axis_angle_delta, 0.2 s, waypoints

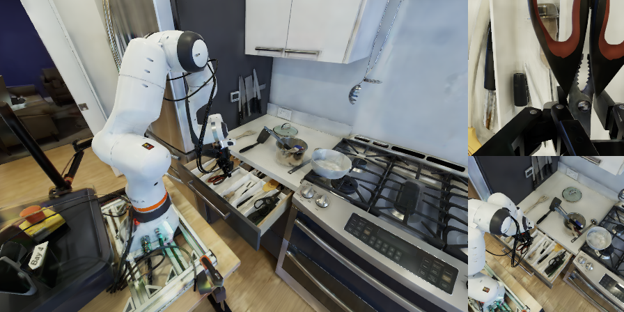R 419 115 -51, -5 -36 -93, -6 93 -36, 31. Camera -38 -511 634, 51 63 -58, 77 -64 -2

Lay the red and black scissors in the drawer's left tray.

position: 2.8 0.4 -5.2; rotation: -0.74 -0.64 -0.21 1.4; gripper: 0.0
